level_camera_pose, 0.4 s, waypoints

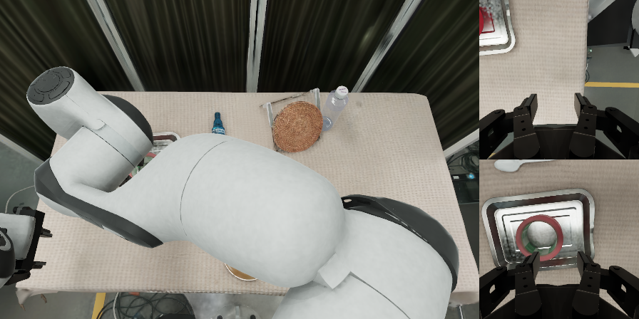R -264 674 255, -1 100 0, 0 0 -100, 47. L -403 634 65, 0 100 0, 0 0 -100, 47. Camera 837, 0 92 38, 100 0 0
R434669314499600500500500400047 L399658266500600500500500400047

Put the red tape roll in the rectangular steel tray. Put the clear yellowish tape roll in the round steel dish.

R434669313500600500500500400047
